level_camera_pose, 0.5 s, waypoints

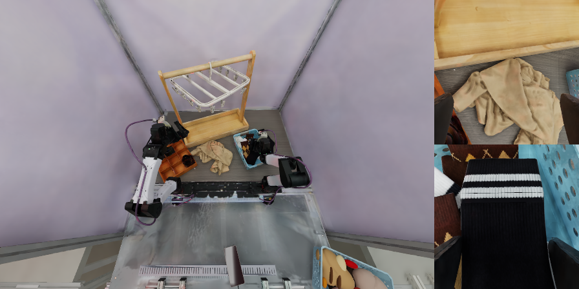R 270 901 512, -6 54 84, 99 12 0, 73. L -243 652 459, 17 49 86, 87 -48 10, 88. Camera 950, -3 86 50, 100 3 0
R567725378494554584599512500073 L439663365517549586587452510088

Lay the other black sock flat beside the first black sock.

R564713376493553585599512501067 L439663365517549586588453509088
